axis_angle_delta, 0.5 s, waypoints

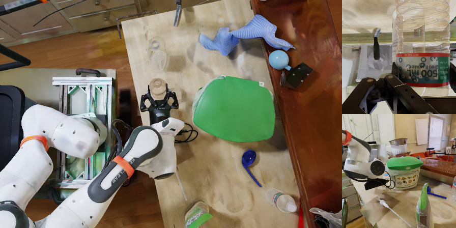R 303 177 130, -9 92 -38, -100 -10 0, 63. Camera 355 -10 1139, 0 8 -100, 100 1 0

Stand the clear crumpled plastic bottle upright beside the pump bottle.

position: 0.0 0.0 0.1; rotation: 0.96 -0.21 -0.21 0.2; gripper: 8.8
